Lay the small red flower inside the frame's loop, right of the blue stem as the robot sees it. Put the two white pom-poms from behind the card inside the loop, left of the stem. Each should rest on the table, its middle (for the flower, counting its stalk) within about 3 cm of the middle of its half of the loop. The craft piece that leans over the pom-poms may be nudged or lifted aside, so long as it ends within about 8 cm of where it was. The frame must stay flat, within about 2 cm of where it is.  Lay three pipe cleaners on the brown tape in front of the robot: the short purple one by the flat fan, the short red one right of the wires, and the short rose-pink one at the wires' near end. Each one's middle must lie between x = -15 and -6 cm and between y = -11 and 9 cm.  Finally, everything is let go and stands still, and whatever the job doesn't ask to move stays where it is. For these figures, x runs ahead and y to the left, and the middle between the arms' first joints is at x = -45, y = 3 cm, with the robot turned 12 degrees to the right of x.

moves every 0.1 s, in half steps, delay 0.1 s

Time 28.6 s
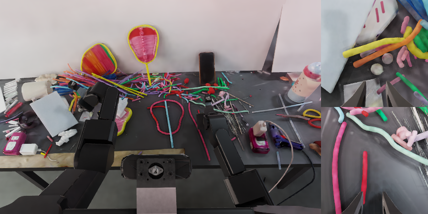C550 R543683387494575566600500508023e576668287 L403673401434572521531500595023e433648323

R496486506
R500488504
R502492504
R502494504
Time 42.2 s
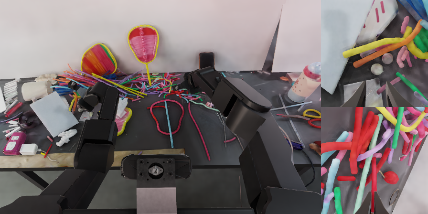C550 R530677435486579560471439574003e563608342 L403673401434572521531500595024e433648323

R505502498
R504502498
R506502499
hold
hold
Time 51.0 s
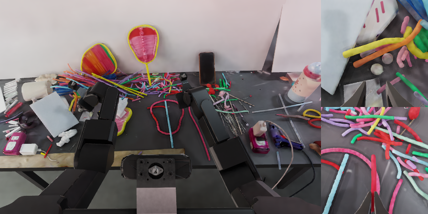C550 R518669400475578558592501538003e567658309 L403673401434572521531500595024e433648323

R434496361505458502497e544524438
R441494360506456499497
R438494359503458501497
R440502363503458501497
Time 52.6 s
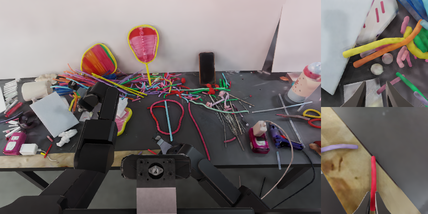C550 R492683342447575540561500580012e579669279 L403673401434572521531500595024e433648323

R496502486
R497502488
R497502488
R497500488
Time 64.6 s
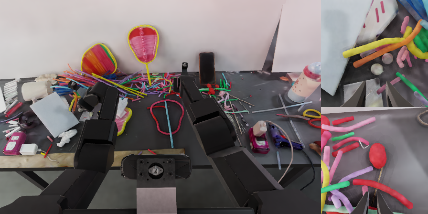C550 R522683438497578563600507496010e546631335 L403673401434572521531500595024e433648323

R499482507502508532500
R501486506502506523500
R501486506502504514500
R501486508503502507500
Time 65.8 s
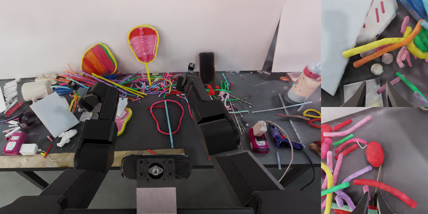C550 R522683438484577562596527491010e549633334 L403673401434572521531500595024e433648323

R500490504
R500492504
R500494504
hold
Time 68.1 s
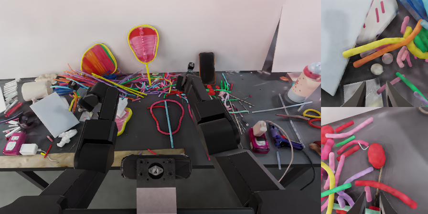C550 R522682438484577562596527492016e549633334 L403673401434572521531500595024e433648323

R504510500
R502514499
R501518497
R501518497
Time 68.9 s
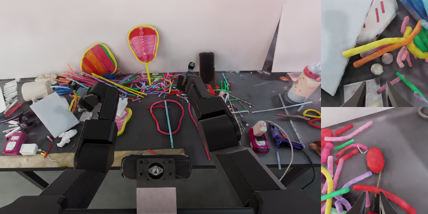C550 R523683440483576563596527493016e549630336 L403673401434572521531500595024e433648323

R500500500500500500500
R500500500
R502494495
R502498490
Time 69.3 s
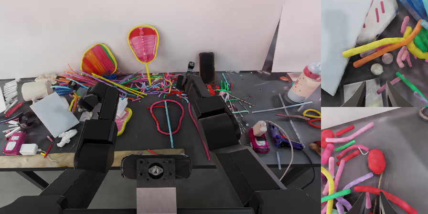C550 R522682440483576563596527493016e549629336 L403673401434572521531500595024e433648323

R501496497
R502516490
R503522488
R504520489
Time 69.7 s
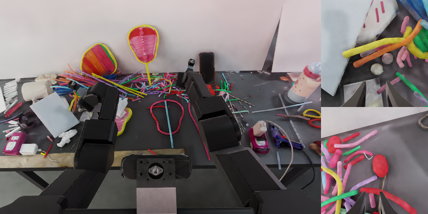C550 R522679441482574564596528494016e549630336 L403673401434572521531500595024e433648323

R502520490
R503514492
R501508497
hold
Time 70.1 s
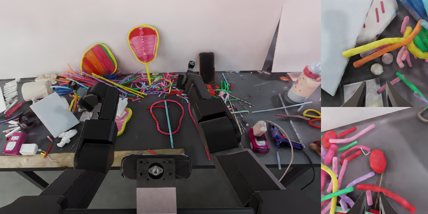C550 R522681440483575563596527493016e549632335 L403673401434572521531500595024e433648323

hold
hold
R500498500501498497500
R500498500501496493500
R498502496500492487500
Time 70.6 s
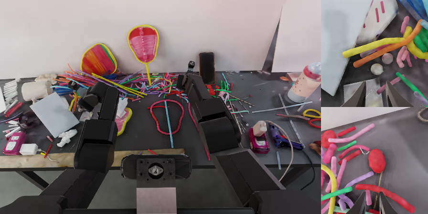C550 R523681440484575564596526494016e549632335 L403673401434572521531500595024e433648323

R497504493500490480500
R496502491501488478500
R491504491501488478500
R492504493500492487500
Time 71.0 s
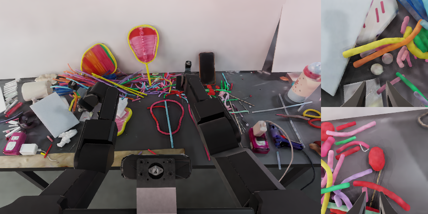C550 R523681439491577563599512500016e549632335 L403673401434572521531500595024e433648323

R491504495499494494500
R494506496
R496510495
R497516493
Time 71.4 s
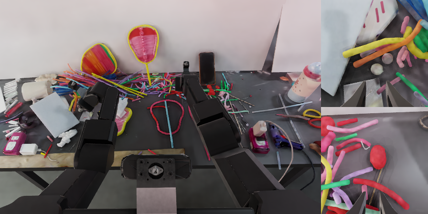C550 R523682438493578563600507503016e549632335 L403673401434572521531500595024e433648323

R497522493
R497526493
R497526493
R495524494
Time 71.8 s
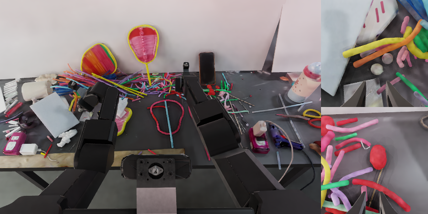C550 R523683439492576564600507503016e549632335 L403673401434572521531500595024e433648323

R493524494
R495526494493500499500e494480511
R494526492493500499500
R498526490
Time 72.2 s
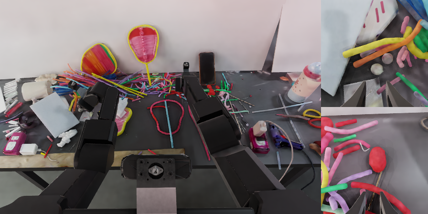C550 R523683439492577564600507503017e549630336 L403673401434572521531500595024e433648323

R497526488
R497526488
R495526489
R495526489
R497526488
R500500500500500500500
hold
R496496491
R495494489
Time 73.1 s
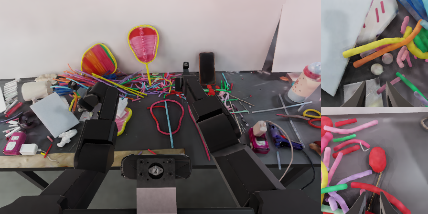C550 R523683439493577563600506503017e548629336 L403673401434572521531500595024e433648323

R497500493
hold
hold
hold
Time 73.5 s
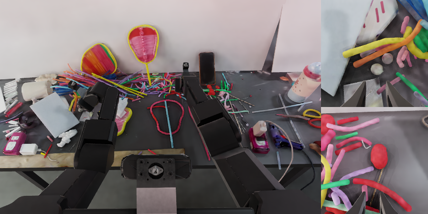C550 R523683438492577564600507504017e549632335 L403673401434572521531500595024e433648323

R497502497
R495502498498498501500
R492502497
R495502498
R495502498
R495504498
R495506498
R495508498
R493506499
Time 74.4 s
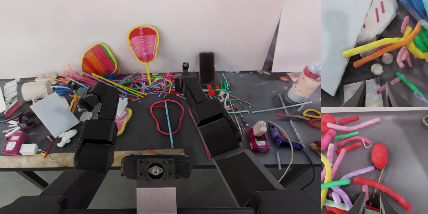C550 R522683438492577564600507504017e549632335 L403673401434572521531500595024e433648323

R493506499
R493508499
R493508499
R493510499
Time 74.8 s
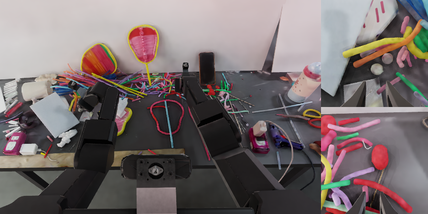C550 R522683439492576564600507505017e549632335 L403673401434572521531500595024e433648323

R495512498
R495514494
R493510494
R494508496e496488506
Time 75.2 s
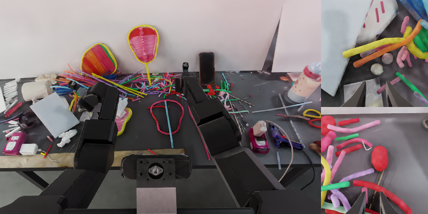C550 R523683439492576565600506505017e549631335 L403673401434572521531500595024e433648323

R494508496e496488506
R500500500500500500500
R500500500500500500500
hold
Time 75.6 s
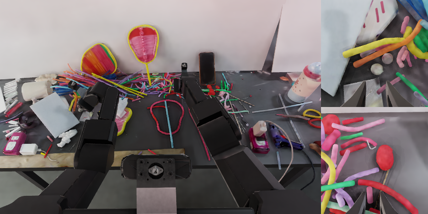C550 R521683439491576565600507506017e549630336 L403673401434572521531500595024e433648323

hold
R500500500497500503500
R500500500495498504500
R504502500
R506510499
R506508499
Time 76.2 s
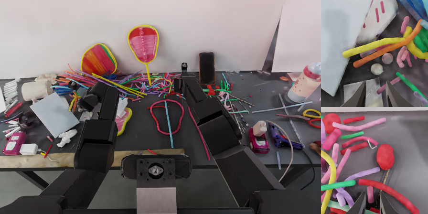C550 R521683439490577564599508507017e549630336 L403673401434572521531500595024e433648323

R505510498
R503506501
R502508499
R501510497
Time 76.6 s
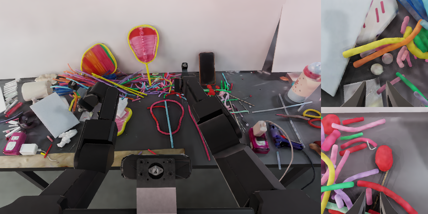C550 R521684439490576564599508507017e549629337 L403673401434572521531500595024e433648323

R498508496
R498508496
R497508497
R498508496
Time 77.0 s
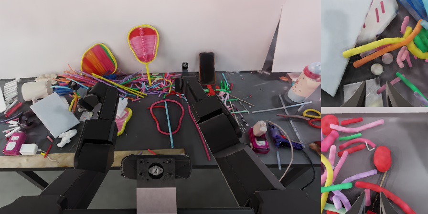C550 R522684439490576564599508507017e549628337 L403673401434572521531500595024e433648323

R498506496
R497506497
R498506496
R501506497
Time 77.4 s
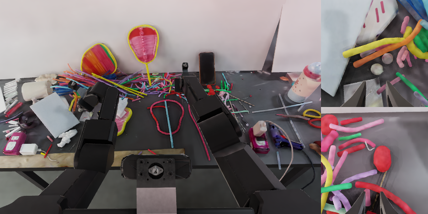C550 R522684439489577564599508507017e549628337 L403673401434572521531500595024e433648323

R498506496
R498506496
R501504497500502500500
R502504499
hold
R498504501498502501500
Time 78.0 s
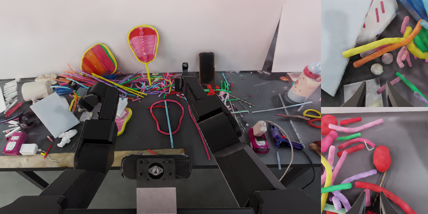C550 R522684439490577564599508506017e549627337 L403673401434572521531500595024e433648323

hold
R503504501499502498495
R503502501500502500495
R503502503
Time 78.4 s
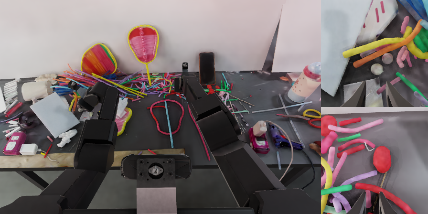C550 R521684440490577563599509505014e548626338 L403673401434572521531500595024e433648323

R503502503
R504504500
R503502501
hold
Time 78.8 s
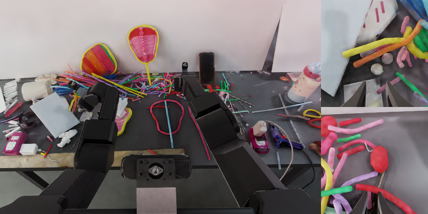C550 R521684440490577563599509504012e547624339 L403673401434572521531500595024e433648323

R500500500
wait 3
R503500501
hold
R504502500500500500495
R504502500500500500495
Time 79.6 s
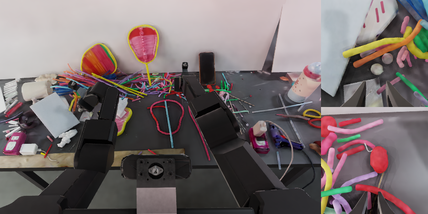C550 R521684440490577563600509504010e547624339 L403673401434572521531500595024e433648323

R506502499
R506502499
R506502499500500500493
R506502499500500500494
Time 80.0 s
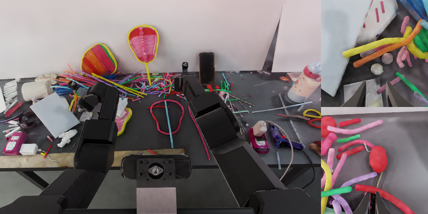C550 R522684440490577563600509504006e547624339 L403673401434572521531500595024e433648323

R504504500
R502504499
R504506498
R501504497
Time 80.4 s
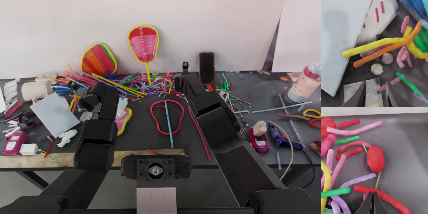C550 R522684441490577563599509505003e547623339 L403673401434572521531500595024e433648323

R503504497
R501504497
R502504499
R502504499
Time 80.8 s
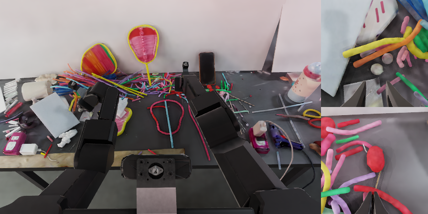C550 R522684440490577563599509504003e547623339 L403673401434572521531500595024e433648323

R502504499
R501504497
R501504497
R502504499
R502504499
R504504498
R503504497
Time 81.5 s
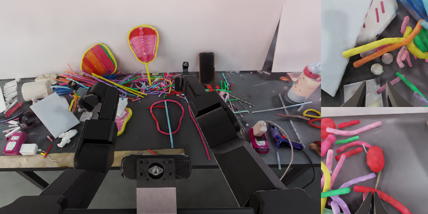C550 R522684441490577563599509504003e547623339 L403673401434572521531500595024e433648323

R501504497
R502500499
R502496499501500497498
R500490500
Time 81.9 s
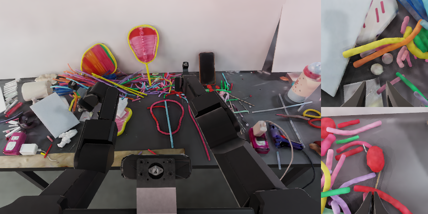C550 R522684440490577563600509504003e547624339 L403673401434572521531500595024e433648323

R499486503
R498484505505498496498
R499480507506498495498
R499478512511500495498
